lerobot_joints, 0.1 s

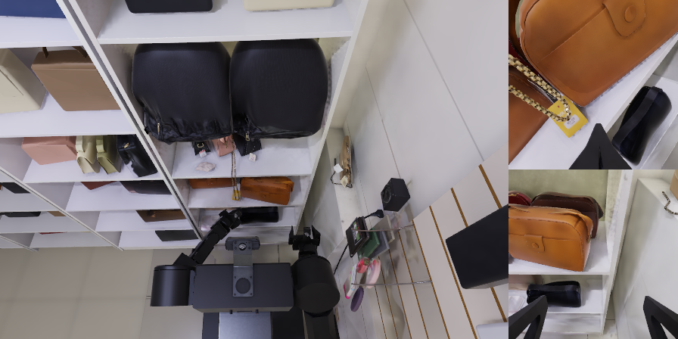R joints 31 9 -1 -124 -8 -4 22, 291 -236 214, 94 0 -34, 1 -100 0, 84. L joints 8 -16 -35 79 -12 -6 -5, 444 54 82, 78 -51 -35, -62 -64 -45, 0. Camera -140 -46 1446, 51 1 -86, -2 -100 -2
{"right_j1.pos": 30.9, "right_j2.pos": 8.9, "right_j3.pos": -0.8, "right_j4.pos": -123.6, "right_j5.pos": -7.8, "right_j6.pos": -3.9, "right_j7.pos": 22.2, "right_grip.pos": 84, "left_j1.pos": 7.8, "left_j2.pos": -15.9, "left_j3.pos": -35.1, "left_j4.pos": 78.5, "left_j5.pos": -11.6, "left_j6.pos": -5.9, "left_j7.pos": -4.8, "left_grip.pos": 0}

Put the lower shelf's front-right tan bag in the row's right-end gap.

{"right_j1.pos": 30.9, "right_j2.pos": 8.9, "right_j3.pos": -0.8, "right_j4.pos": -123.6, "right_j5.pos": -7.8, "right_j6.pos": -3.9, "right_j7.pos": 22.2, "right_grip.pos": 85, "left_j1.pos": 9.3, "left_j2.pos": -14.8, "left_j3.pos": -36.1, "left_j4.pos": 76.7, "left_j5.pos": -12.2, "left_j6.pos": -6.5, "left_j7.pos": -3.8, "left_grip.pos": 0}
